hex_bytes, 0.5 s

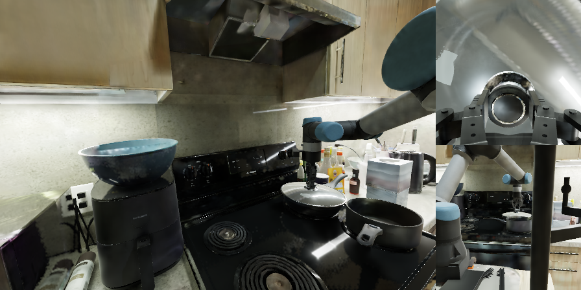R 416 306 728, -1 100 0, 37 0 93, 37. Camera 417, -1 14 99, 100 6 0

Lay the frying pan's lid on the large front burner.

7FA8006B27FF8007FEFF7
